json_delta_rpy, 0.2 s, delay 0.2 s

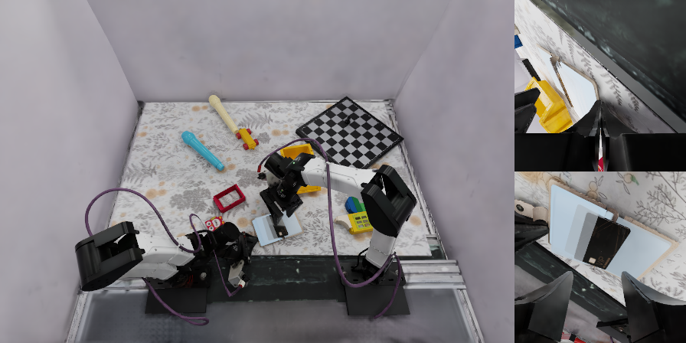R 177 -25 64, -11 30 -95, 58 -76 -31, 57. L 111 63 11, 11 -73 -67, -9 66 -74, 0. Camera -195 54 953, 53 0 -85, -1 -100 -1

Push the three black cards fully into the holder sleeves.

{"right": {"position": {"x": 0.0, "y": -0.2, "z": -5.5}, "rotation": {"roll": 0.0, "pitch": 0.1, "yaw": -0.5}, "grip": 0.59}}
